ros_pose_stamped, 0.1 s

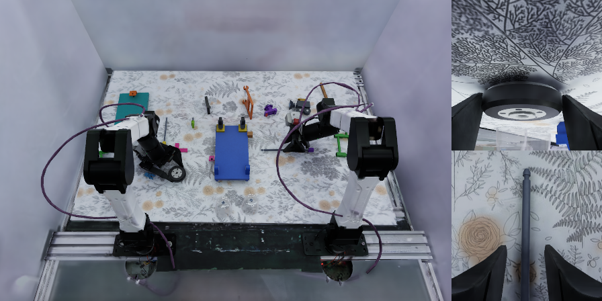R 349 -179 42, 2 85 -52, 100 -1 1, 31. L 256 233 15, -14 -22 -97, 85 -52 -1, 63. Camera -194 36 937, 50 1 -86, 0 -100 -1
right_pose: {position: {x: 0.3489, y: -0.1791, z: 0.0418}, orientation: {x: -0.618, y: -0.615, z: -0.352, w: 0.341}}
right_gripper: {position: 0.0314}
left_pose: {position: {x: 0.2555, y: 0.2328, z: 0.0155}, orientation: {x: 0.864, y: 0.486, z: -0.116, w: 0.061}}
left_gripper: {position: 0.0632}

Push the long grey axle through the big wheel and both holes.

right_pose: {position: {x: 0.3492, y: -0.1730, z: 0.0275}, orientation: {x: -0.625, y: -0.610, z: -0.345, w: 0.343}}
right_gripper: {position: 0.0321}
left_pose: {position: {x: 0.2553, y: 0.2328, z: 0.0153}, orientation: {x: 0.864, y: 0.486, z: -0.116, w: 0.061}}
left_gripper: {position: 0.0231}
